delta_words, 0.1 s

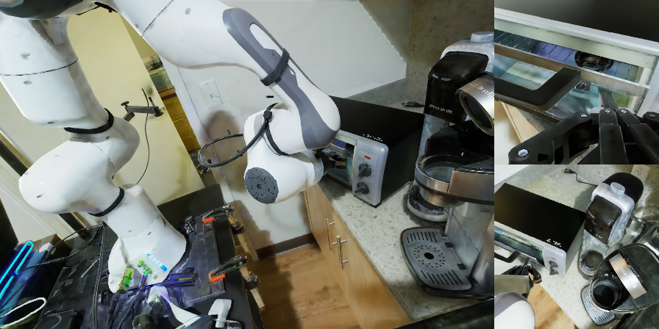R 133 408 569, 54 43 72, 80 0 -60, 0. Camera 588, -16 54 83, 96 28 0

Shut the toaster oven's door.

R right 35 down 2 away 15 tipaway 1 cw 4 tipright 1 open 1
